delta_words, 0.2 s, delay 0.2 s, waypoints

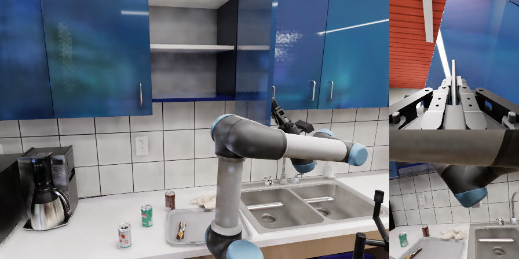R 285 120 967, -50 -86 -4, -9 0 100, 8. Camera 784, 0 22 98, 100 0 0

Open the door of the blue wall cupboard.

R right 10 away 2 ccw 2 close 8
